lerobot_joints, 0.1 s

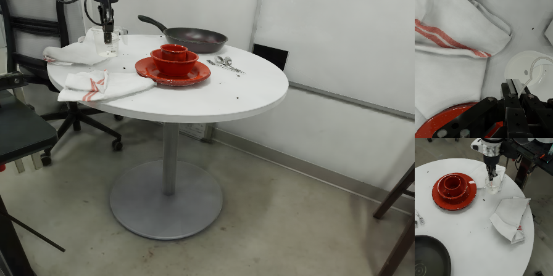R joints -6 22 7 -136 7 161 19, 517 20 113, 5 10 -99, 43 90 11, 4. Camera 10 -765 342, 69 49 -53, 63 -77 11
{"j1.pos": -6.2, "j2.pos": 21.6, "j3.pos": 6.9, "j4.pos": -136.3, "j5.pos": 7.4, "j6.pos": 161.3, "j7.pos": 18.8, "grip.pos": 4}

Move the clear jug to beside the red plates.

{"j1.pos": -6.6, "j2.pos": 21.5, "j3.pos": 7.0, "j4.pos": -136.4, "j5.pos": 7.5, "j6.pos": 161.4, "j7.pos": 18.3, "grip.pos": 0}
